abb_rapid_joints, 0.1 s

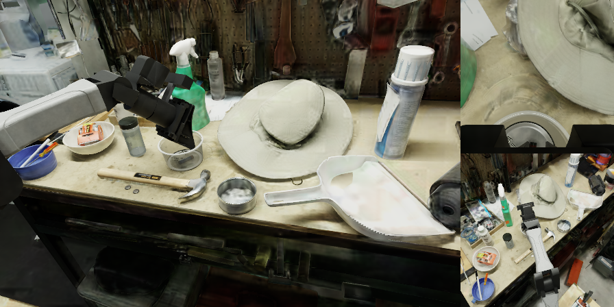R joints -28 150 152 -49 8 -3, 538 -321 50, 54 -45 -71, -53 -84 13, 21. Camera -35 -620 468, 77 25 -58, 26 -96 -8
MoveAbsJ [-28.4,149.5,152.4,-48.5,8.2,-2.7], vmax, fine, tool0;
g_MoveTo 20.9;

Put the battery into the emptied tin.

MoveAbsJ [-28.5,150.9,152.4,-48.9,6.7,-4.1], vmax, fine, tool0;
g_MoveTo 21.2;
